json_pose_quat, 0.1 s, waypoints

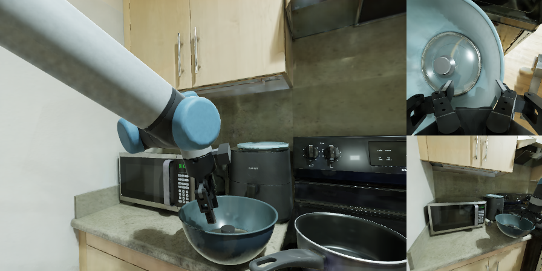R 482 -115 115, 24 -14 -96, -95 -23 -20, 60. Camera 5 -292 308, 92 38 0, 38 -92 -3
{"arm": {"position": [0.482, -0.115, 0.115], "rotation": [0.020, -0.771, 0.622, -0.139], "gripper": 0.060}}

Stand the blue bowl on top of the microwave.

{"arm": {"position": [0.449, -0.112, 0.143], "rotation": [0.058, -0.711, 0.692, -0.111]}}
